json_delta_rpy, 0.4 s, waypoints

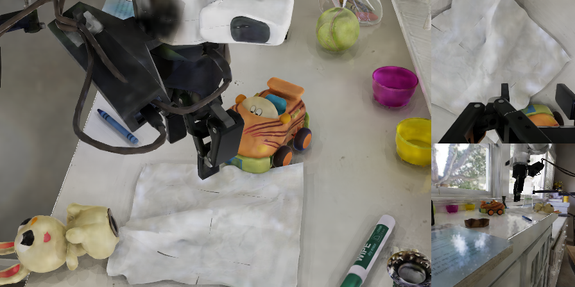R 432 -93 68, 4 14 -99, -35 93 11, 57. Camera 333 -595 487, 19 76 -62, 97 -24 0

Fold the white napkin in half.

{"arm": {"position": {"x": 65.1, "y": -56.3, "z": -15.2}, "rotation": {"roll": -5.6, "pitch": 1.6, "yaw": 32.3}, "grip": 0.52}}
